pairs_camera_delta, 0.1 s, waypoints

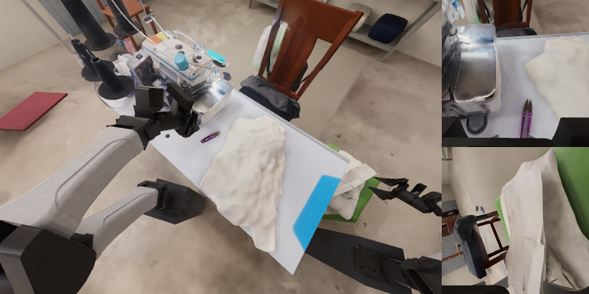R 889 213 806, -25 -47 84, 11 85 51, 74. L -106 -82 546, 60 -25 76, 67 67 -31, 37. Camera 586, 0 -40 -92

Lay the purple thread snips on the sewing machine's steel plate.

R: position x=-9 y=-11 z=-90 rotation rx=-16.0 ry=+12.1 rz=-13.4 grip=-1 | L: position x=+20 y=+31 z=+56 rotation rx=+0.0 ry=+4.3 rz=+8.9 grip=-1
